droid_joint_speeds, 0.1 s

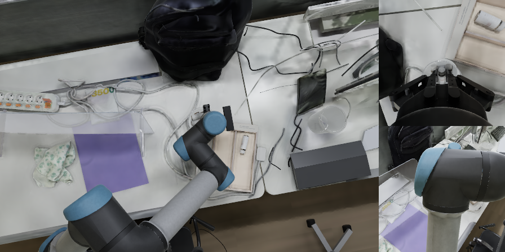R joints -240 -50 90 -134 -82 31, 515 493 73, 0 15 -99, -1 -99 -15, 20. Camera 410 351 1370, 2 10 -99, 98 -19 0

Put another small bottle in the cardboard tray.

[0.00, -0.07, -0.02, 0.09, -0.01, 0.00, 1.00]
